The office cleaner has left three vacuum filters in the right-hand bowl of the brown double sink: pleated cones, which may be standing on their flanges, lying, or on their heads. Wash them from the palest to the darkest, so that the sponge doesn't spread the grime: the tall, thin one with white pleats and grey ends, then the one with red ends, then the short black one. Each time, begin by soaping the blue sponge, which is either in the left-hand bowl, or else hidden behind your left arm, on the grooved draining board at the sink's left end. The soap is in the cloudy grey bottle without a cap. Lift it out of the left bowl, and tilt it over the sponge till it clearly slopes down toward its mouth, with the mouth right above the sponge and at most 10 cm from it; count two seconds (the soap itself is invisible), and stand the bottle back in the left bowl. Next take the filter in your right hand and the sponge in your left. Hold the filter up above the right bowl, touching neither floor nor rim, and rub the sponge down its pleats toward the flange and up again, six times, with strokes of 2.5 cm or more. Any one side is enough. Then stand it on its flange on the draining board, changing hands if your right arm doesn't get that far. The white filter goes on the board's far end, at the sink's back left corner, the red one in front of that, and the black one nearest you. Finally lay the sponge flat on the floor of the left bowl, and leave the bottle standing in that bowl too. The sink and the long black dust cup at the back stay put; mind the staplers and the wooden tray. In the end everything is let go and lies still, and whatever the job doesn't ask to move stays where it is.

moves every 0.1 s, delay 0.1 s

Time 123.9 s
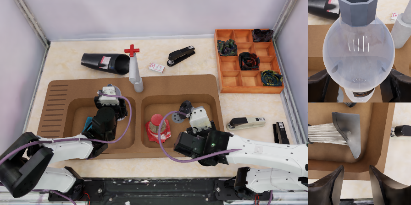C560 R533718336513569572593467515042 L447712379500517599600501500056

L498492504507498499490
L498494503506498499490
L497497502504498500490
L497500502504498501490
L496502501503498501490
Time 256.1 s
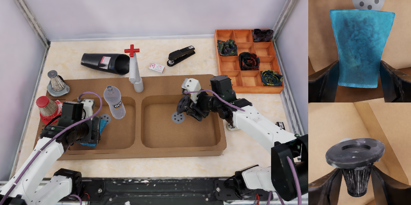C560 R517718367435562543548490587046 L424727345510585551599497485061

R500484500491528496490 L537471496504501484490
R500478503495528497490 L538469500504501483490
R500477503496528498490 L540464504504501482490
R498477502497525498490 L539463506505501482490
R494473500497525499490 L544461508507502480490
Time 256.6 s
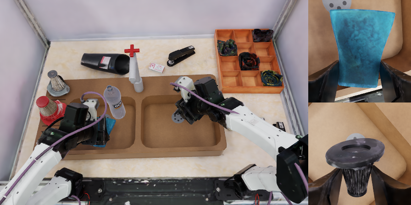C560 R514717363452573549569497572046 L435720343524581553597483483061

R495473501497527498490 L548462508508502479490
R497477502497524498490 L545465509508502481490
R495479501496525498490 L550465510509502479490
R495481500495526497490 L552465510510502477490
R496483500497523497490 L546468510510502480490
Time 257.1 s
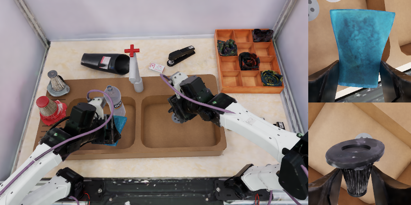C560 R509710360464577552582500557046 L448715342538575554592468479061

R493480500497523498490 L548475507509502479490
R494479500497525497490 L549484504507502480490
R496481502498522497490 L542489502506502483490
R494480502498522498490 L543489503506501483490
R498483501498521498490 L541487506506500482490
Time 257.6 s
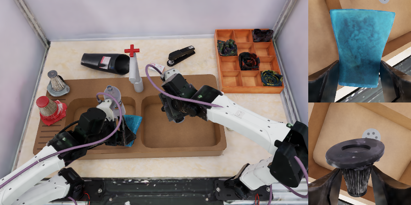C560 R503705358476582552592501540046 L463712340554564554584453472061

R498482502498521497490 L541489504506500483490
R499485503500517498490 L533486505506500485490
R500487503500515497490 L529483506506499486490
R502488503501514497490 L526483506506499487490
R500487504501513497490 L526486504506500488490
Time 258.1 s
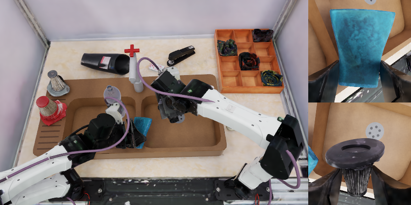C560 R500701356486586549597501525046 L473715339562557554578445470061

R500487505502512498490 L524489503505500490490
R502488505502511498490 L521488504505500490490
R503489505503510498490 L520486504504500490490
R502489505503509498490 L519487503504500490490
R501489505503509498490 L520488501504500491490
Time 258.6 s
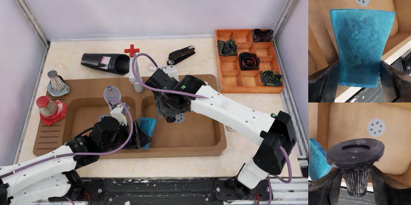C560 R498700356490587548598502518046 L476716339564554554575442469061

R501489506503509498490 L518489500503501492490
R503490507504507498490 L517489500503501492490
R504491507505506498490 L514489500502501493490
R505492507505505498490 L512488500502501493490
R505492507505505498490 L511488499502501494490
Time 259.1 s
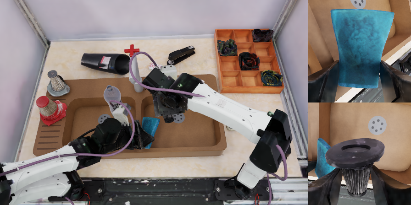C560 R497699355492588547599502514046 L479716339565551556574441468061

R505492507505505498490 L510489499502501494490
R505492508505504498490 L509490499502501495490
R504492507505504498490 L506492501501500497490
R503495506504503499490 L503495502
R502498503 L501497502
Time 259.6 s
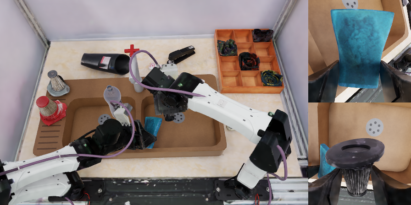C560 R498697356494586550599500511046 L481714339568548555571437467061

L501497502
L501496502
L501496502
L501496502
L501496502
L501496502
L500497501
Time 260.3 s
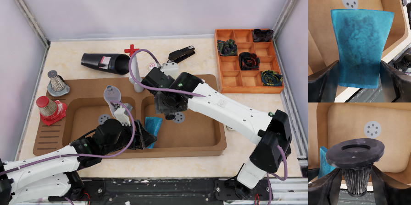C560 R498697357496585552600499509046 L481714339568548555571437467061

hold
hold
hold
hold
hold
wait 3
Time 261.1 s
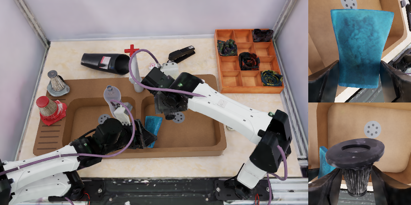C560 R498697357496585552600499509046 L482714339568548556571437467061

hold
hold
hold
hold
hold
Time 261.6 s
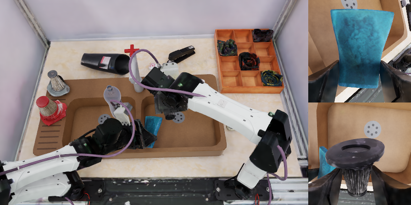C560 R498697357496585552600499509046 L481714339568548556571437467061

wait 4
L503492500500496506490
L507482500499491513490
L515476490500495509490
L517479482500499504490
L506495494500502500490
R499499501 L505494507501505497490
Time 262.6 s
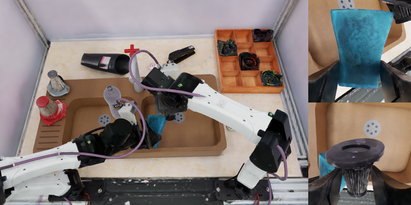C560 R499697357496586551600499510046 L485708336562553558577444469061

R498498502 L498494527501503496490
R498498502 L494497538501501497490
R500499501 L497498534501501498490
L501500516501500500490
L505498501501499500490
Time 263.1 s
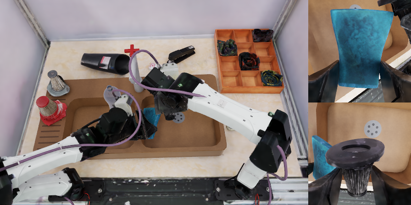C560 R498697357496586551600499510046 L481709346559554560579444474061

L511493481
L514491469501500498490
L511491469
L509491476501501497490
L510490482501504496490
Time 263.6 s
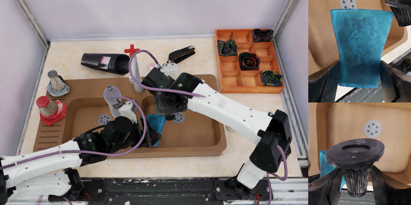C560 R498697357496586551600499510046 L485708337561554559578444471061

L505493503501505496490
L501494520501506496490
L501494522501506496490
L498497528502502497490
L498501526501501499490
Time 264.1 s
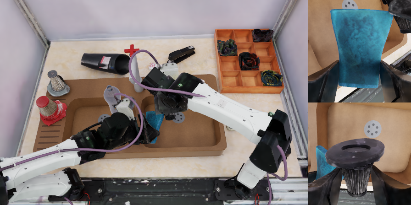C560 R498697357495586552600499510046 L483708342561553559577443471061

L500501512501499499490
L502500499500496500490
L512494476501500499490
L516491463501502498490
L511492468
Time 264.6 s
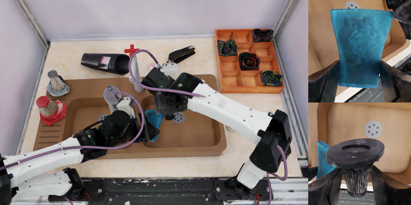C560 R498697357495586552599500510046 L484709341560554559578444471061

L508491482501502497490
L508491495501505496490
L502493515501504496490
L498495529502504496490
L497495533502503496490
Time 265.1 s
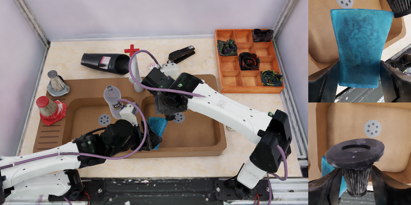C560 R498697357496586551599499510046 L485708336562554557577444470061

L498499529502501498490
L499502521501499499490
L504499499501499500490
L509496481501499499490
L515492467501502498490
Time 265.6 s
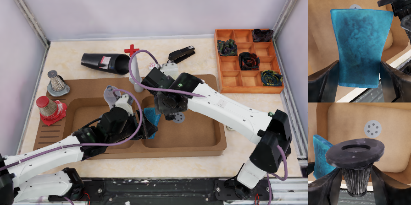C560 R498697357495586551599499510046 L482709344559554560578444473061

L517490459501504497490
L510491480501504497490
R498499501 L507491498501506495490
R498499501 L499495521500503496490
R497499501 L495498534501501497490
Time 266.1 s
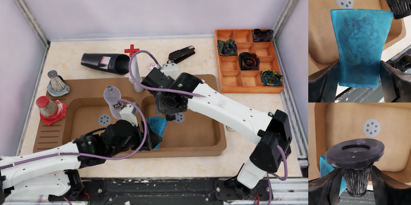C560 R499697357496586551599499510046 L485708336562554557577444469061

R499499500 L494500537502499498490
L500500522
L505497508502504498490
L511493486502503498490
L513493471501500498490
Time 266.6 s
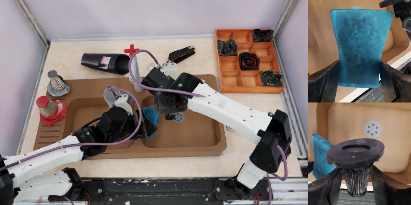C560 R498697357496585552600499510046 L481709346559554560579444473061

L512494470
L509493474500500498490
L510492479500503497490
L507493496501505496490
L504493513501507496490
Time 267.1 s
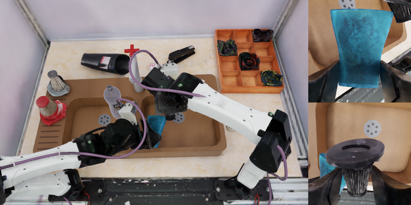C560 R499697357496586551600499510046 L485708336561553559578445470061

L497496530501503496490
L493499540501501497490
L498500529
L503500509501501499490
L507497492501500499490
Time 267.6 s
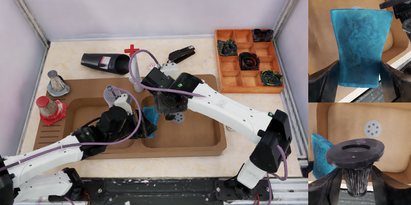C560 R498697357495586551600499510046 L481709347558554560579444474061

L513493475
L514491466501500498490
L510492468
L509492478501502498490
L509492487501505496490
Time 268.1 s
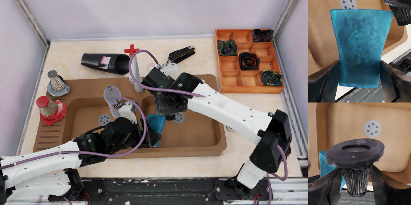C560 R498697357496586551600499510046 L485708336561554559578444470061

L504493509501505496490
L500495524501505496490
L499495527502505496490
L497498529502501497490
L498502523501500499490
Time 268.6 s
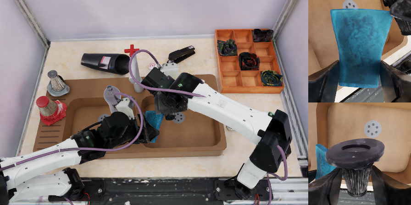C560 R498697357496586552600499510046 L483708343560553559577443472061

L502502505500499500490
L505501490500497501490
L512495472501500499490
L515492461501503498490
L510492470
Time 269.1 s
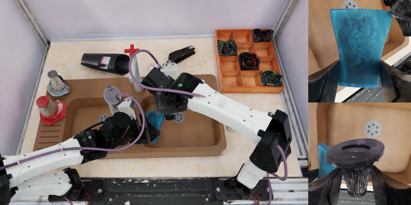C560 R498697357496586552600499510046 L484708340560554559578444471061

L507493487501503497490
L506493501501505496490
L501495520501504496490
L496497532501503497490
L496497535502502497490
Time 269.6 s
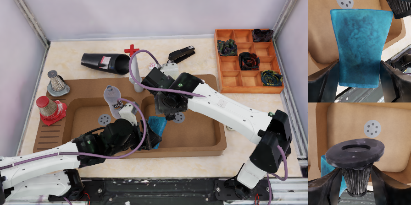C560 R498697357496586552600499510046 L484708339561554558577443471061

L499500526501501498490
L502500514501502499490
L509496492
L512493477501501498490
L512493475
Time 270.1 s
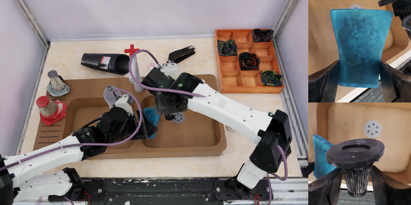C560 R498697357495586551600499510046 L482709345560554559578444473061

L511493473501501498490
L507495478
L507496480500501498490
L500497487
L493497496
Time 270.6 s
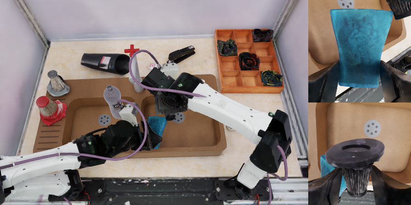C560 R499697357496586551600499510046 L486708335561553559578445470061

L490499500
L489501500
L490504500
L489508500
L488512499499502502490
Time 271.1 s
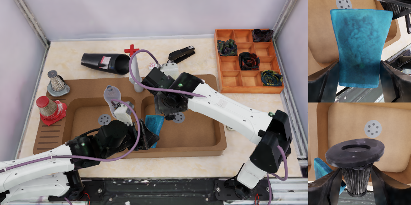C560 R498697357495586551600500510046 L483704335563550560575441470061

L488515498499502503490
L491514497499503504490
L494514496498503504490
L496514496498503504490
L496514496498502504490
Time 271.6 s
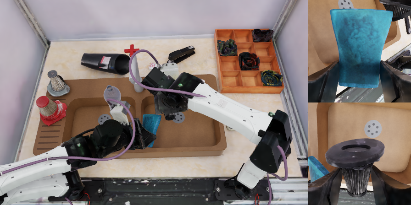C560 R498697357495586551600500510046 L481704336563549560575441470061

L496513497498502503490
L496513497498502503490
L496512497499502503490
L498508498
L500503499
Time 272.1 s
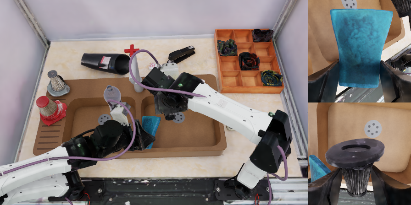C560 R498697357495586551600500510046 L480707335563551559576442470061

hold
hold
hold
hold
R495501498496503503490 L487506496497501506490
R490502495492507507490 L474512491495503512490
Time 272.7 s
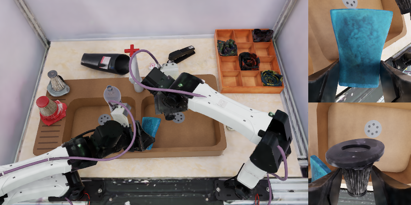C560 R498697357495586551600500510046 L479707335563552558576443469061

R487502493490509510490 L467515488494503515490
R484504492488509511490 L460511490495503516490
R485507492486510510490 L456508493495503516490
R484508494485510510490 L452506498496503517490
R487507495487509508490 L461502498497503514490
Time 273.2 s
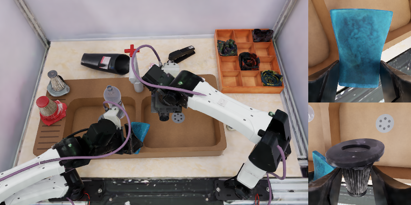C560 R493695355488588546599512501046 L466713333553565554584454472061

R487507495487509509490 L463502500498503514490
R486506494486510510490 L463503503499502514490
R484505495486511511490 L460502508500501514490
R483505496485511511490 L457501513501499514490
R482506496485511511490 L458500513501500514490
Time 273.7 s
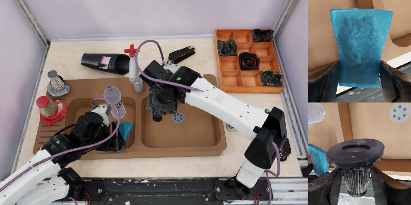C560 R488695354481591537596525487046 L448717337537575554593471477060

R482506497485511511490 L460500512501500514490
R482505497486511512490 L461500513501500514490
R481504497486511512490 L461500515501500514490
R480503498487510513490 L461500516502499514490
R479504498486511513490 L467508521500499514490
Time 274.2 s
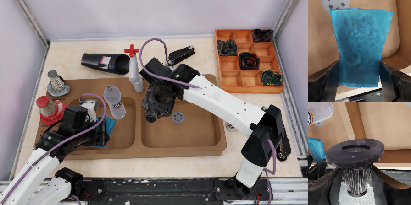C560 R483696353475592529591533473046 L433719342522580557598486483060

R479505499486511514490 L473513525500499513490
R480507499486510513490 L478517528500499512490
R484508499489507509490 L485511525502499508490
R487511497489506507490 L490512518504500506490
R490514496490505505490 L495513512504500504490
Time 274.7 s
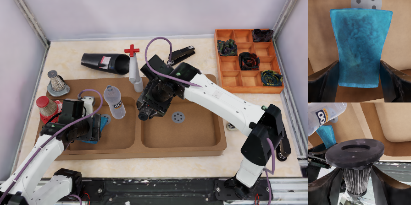C560 R478693353465591524581542460046 L424726348509585552599498485060

R491515496490505505490 L496518508502499503490
R492515497490504504490 L497518507
R493513497491504504490 L497514507
R493512498492503504490 L498510508502499501490
R494513498492502503490 L498508507502499502490
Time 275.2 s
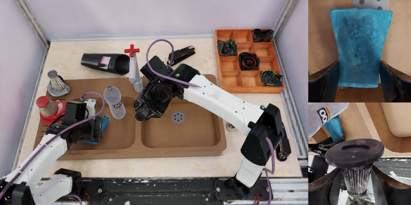C560 R475694353462590521577544454046 L423733349508585552599500484060

R495513498493502502490 L498508506
R496512498493502502490 L497509505
R496513498493502502490 L497510504
R497513498493501502490 L498507504
R497514498494501501490 L498503504
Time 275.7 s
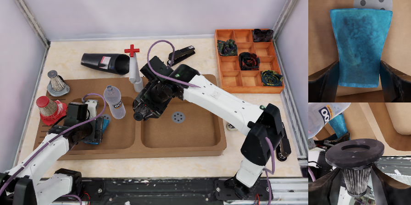C560 R474694353460589520574545450046 L423737350507585552599501484060

R498513498494500501490 L498500504
R498512498495500501490 L498500503
R499512498495500500490 L498500503
R499512498495500500490 L498500502
R499511498495500500490 L498501501
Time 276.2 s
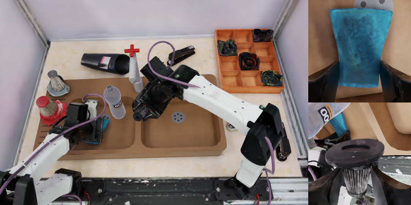C560 R474695352459589519574545449046 L423736351507585553599501484060

R499509499496500500490
R499506499
hold
hold
hold
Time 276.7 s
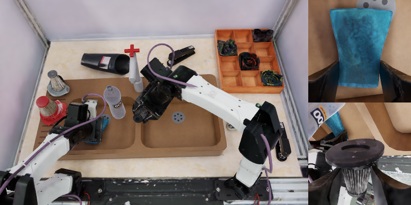C560 R473697352459590515574543447046 L422737351506584553599503485060

hold
hold
L500500500499499500524
L500500500500499500524
L500499500500499500523
hold
